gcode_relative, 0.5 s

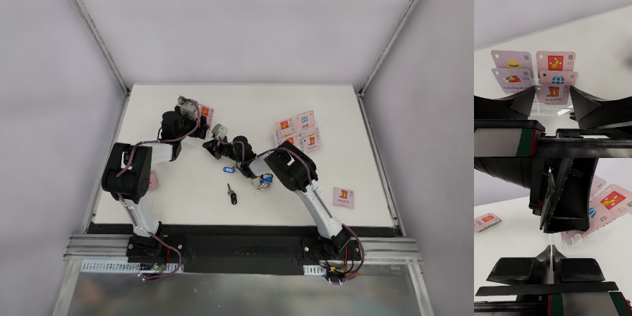R 406 161 39, 45 89 -5, 89 -45 2, 0. L 483 191 90, 86 -39 -33, -41 -91 0, 78. Camera -179 11 941, 50 2 -87, 2 -100 -1

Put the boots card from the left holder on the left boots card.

T1 G91 G1 X0.3 Y0.0 Z0.0
T2 G91 G1 X5.8 Y3.4 Z56.4 A0.2 B3.1 C2.1 S72.9
